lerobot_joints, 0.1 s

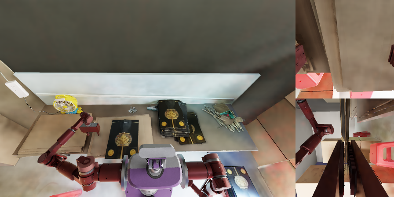R joints 85 -78 -131 -104 94 44 4, 139 132 115, 6 100 -1, -1 0 -100, 4. L joints 35 26 -37 -104 -83 106 -36, 361 553 100, -17 0 -99, 1 -100 0, 91. Camera -93 57 1224, 63 -4 -78, -2 -100 3
{"right_j1.pos": 84.8, "right_j2.pos": -77.7, "right_j3.pos": -131.1, "right_j4.pos": -103.9, "right_j5.pos": 93.6, "right_j6.pos": 44.0, "right_j7.pos": 3.6, "right_grip.pos": 4, "left_j1.pos": 34.9, "left_j2.pos": 26.4, "left_j3.pos": -36.9, "left_j4.pos": -104.0, "left_j5.pos": -82.6, "left_j6.pos": 106.0, "left_j7.pos": -35.8, "left_grip.pos": 99}

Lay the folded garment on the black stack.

{"right_j1.pos": 84.6, "right_j2.pos": -75.5, "right_j3.pos": -129.3, "right_j4.pos": -106.8, "right_j5.pos": 94.2, "right_j6.pos": 45.1, "right_j7.pos": 5.6, "right_grip.pos": 0, "left_j1.pos": 34.9, "left_j2.pos": 26.4, "left_j3.pos": -36.9, "left_j4.pos": -104.0, "left_j5.pos": -82.6, "left_j6.pos": 106.0, "left_j7.pos": -35.8, "left_grip.pos": 100}
